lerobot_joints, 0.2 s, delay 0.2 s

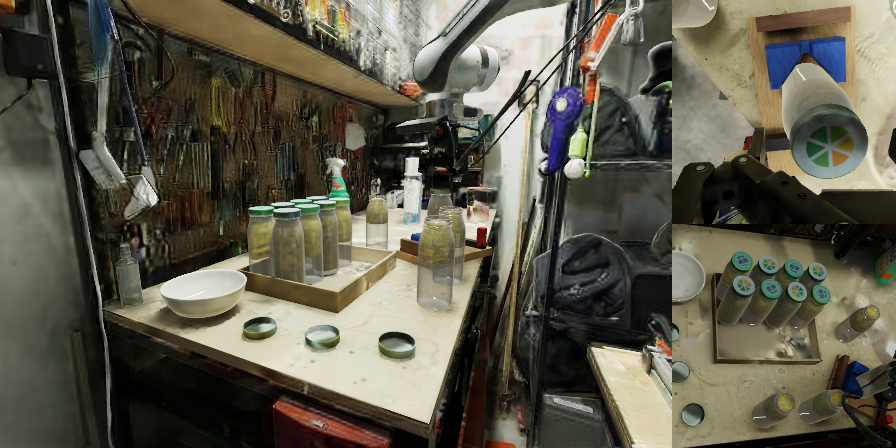R joints -12 11 -29 -107 6 118 83, 473 -381 177, 0 0 -100, 80 -60 0, 87. Camera 311 492 262, 46 -87 -19, -88 -47 -1
{"j1.pos": -12.1, "j2.pos": 11.2, "j3.pos": -28.6, "j4.pos": -107.1, "j5.pos": 6.1, "j6.pos": 118.0, "j7.pos": 82.8, "grip.pos": 100}

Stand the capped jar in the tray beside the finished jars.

{"j1.pos": -12.5, "j2.pos": 11.2, "j3.pos": -28.3, "j4.pos": -106.7, "j5.pos": 6.1, "j6.pos": 117.7, "j7.pos": 82.7, "grip.pos": 100}
